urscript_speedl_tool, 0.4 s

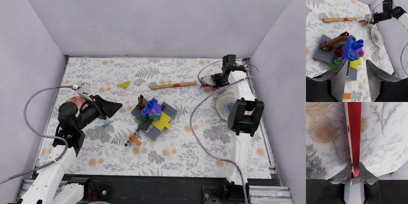R 406 892 582, 4 94 33, -13 -32 94, 12. L -154 675 336, 65 18 74, 61 -71 -36, 34. Camera 909, 0 89 46, 100 0 0

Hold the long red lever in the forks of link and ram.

speedl(in_tool([-0.003, 0.013, -0.017, 0.00, 0.00, 0.00]), a=5) # right
rq_move(255) # right
speedl(in_tool([0.000, 0.000, 0.000, 0.00, 0.00, 0.00]), a=5) # left
rq_move(161) # left
